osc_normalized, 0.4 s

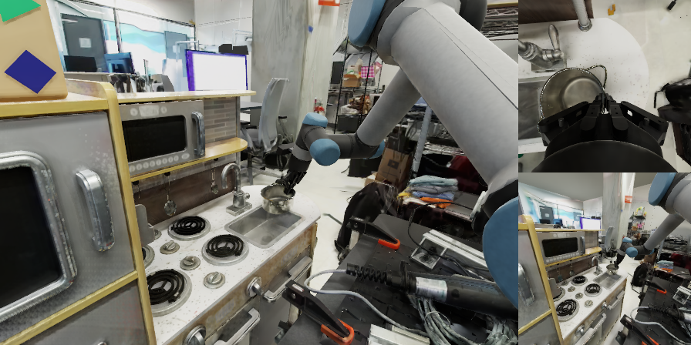R 697 -352 72, 31 -3 -95, -7 -100 0, 7. Camera 198 403 473, 61 -71 -35, -75 -66 3

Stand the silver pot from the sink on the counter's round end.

[-0.033, -0.289, 0.009, -0.001, 0.001, -0.020, 1.00]
